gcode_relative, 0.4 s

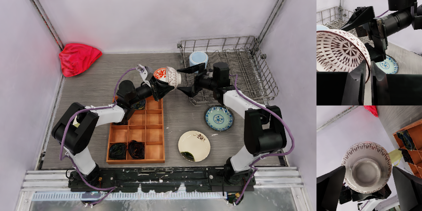R 394 -97 206, 56 75 -35, -50 -3 -86, 80. L 342 -48 233, 40 -91 13, -90 -36 24, 4. Camera -170 -5 965, 49 1 -87, -1 -100 -2

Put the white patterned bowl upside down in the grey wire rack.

T1 G91 G1 X0.5 Y0.0 Z-0.4 A-0.1 B-0.1 C-0.2 S80.4
T2 G91 G1 X0.0 Y0.0 Z0.0 A0.0 B0.0 C0.0 S0.0
